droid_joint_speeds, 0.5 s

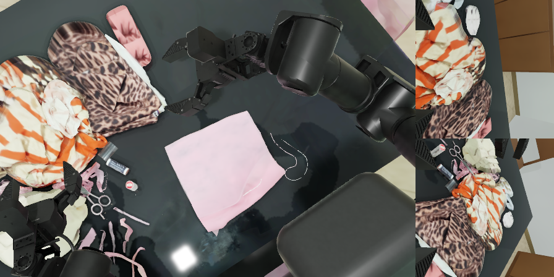R joints -30 -20 25 -125 -21 81 32, 484 30 211, 36 70 -62, 87 -50 -6, 108. L joints -1 10 23 -133 -26 68 -61, 487 347 179, 80 -21 -56, -25 -97 0, 108. Camera 185 114 1066, 17 -11 -98, -56 -83 0

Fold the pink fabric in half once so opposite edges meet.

[-0.71, -0.14, 0.95, 0.28, -0.64, 0.15, -0.28, 0.00, 0.00, 0.00, 0.00, 0.00, 0.00, 0.00, 0.00, 0.00]
